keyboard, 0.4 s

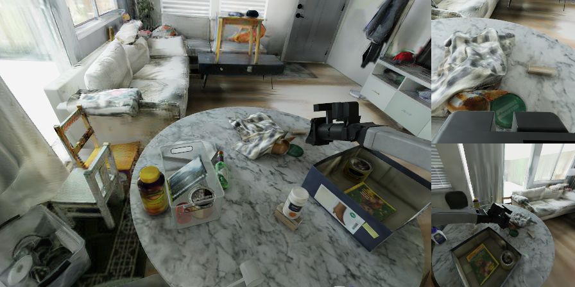R 400 494 654, -21 56 80, 97 0 25, 0. Camera 604, 4 63 78, 100 -6 0

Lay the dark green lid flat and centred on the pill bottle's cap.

> d1 f11 w3
